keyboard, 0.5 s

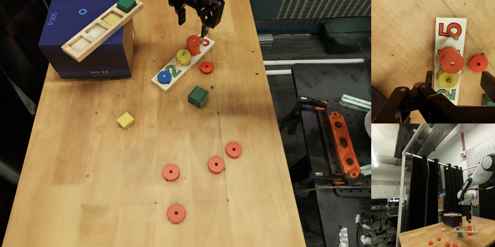R 21 455 499, 0 100 -2, 78 -1 -62, 63. Camera 554, 0 89 45, 100 0 0

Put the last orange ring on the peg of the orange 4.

> x1
